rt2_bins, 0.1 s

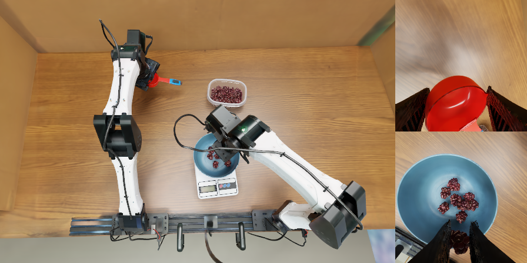R 233 -51 161, 14 10 -99, 63 -78 1, 19. L 543 223 117, 30 -4 -95, 84 -46 28, 64. Camera 29 36 903, 34 0 -94, -3 -100 -1

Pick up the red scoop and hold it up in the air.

0 126 127 117 127 130 129 209 128 128 128 128 128 128 90
